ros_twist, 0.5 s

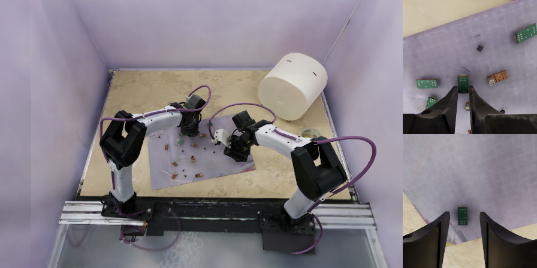R 254 -117 31, 4 38 -93, 99 -10 0, 40. L 350 88 28, 39 -3 -92, -1 -100 3, 13. Camera -139 -23 915, 48 7 -87, 8 -100 -3

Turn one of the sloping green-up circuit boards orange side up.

right_twist: {linear: {x: -0.007, y: -0.004, z: -0.020}, angular: {x: -0.05, y: 0.02, z: 0.02}}
right_gripper: {position: 0.040}
left_twist: {linear: {x: 0.001, y: -0.001, z: 0.000}, angular: {x: 0.00, y: 0.00, z: 0.00}}
left_gripper: {position: 0.000}
